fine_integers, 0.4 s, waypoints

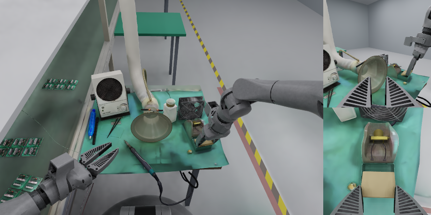R 595 -263 57, 27 6 -96, 23 -97 0, 65. L 468 115 192, 74 -65 -14, -66 -75 0, 29. Camera 14 -24 816, 73 -5 -68, -4 -100 3
59460,-26333,5731,-30578,-3588,-4266,6517,46760,11528,19232,19445,-7332,16856,2876

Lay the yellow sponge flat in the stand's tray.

60599,-25996,5043,-30559,-3710,-4456,6002,46755,11517,19236,19440,-7327,16850,3048
